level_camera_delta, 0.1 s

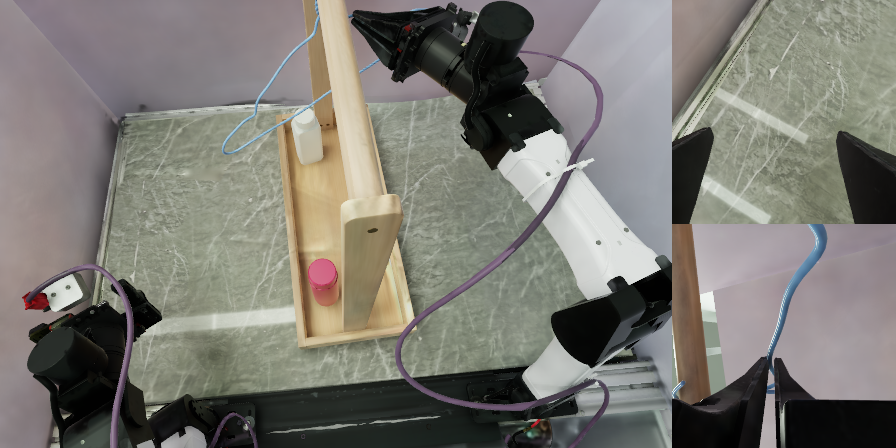R 32 368 461, -69 -2 72, -22 96 -18, 8. L -393 650 126, -49 44 75, 84 0 55, 86. Camera 833, -2 92 40, 100 2 0

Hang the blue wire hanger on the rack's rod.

R499504502499500500545 L500500500500500500499
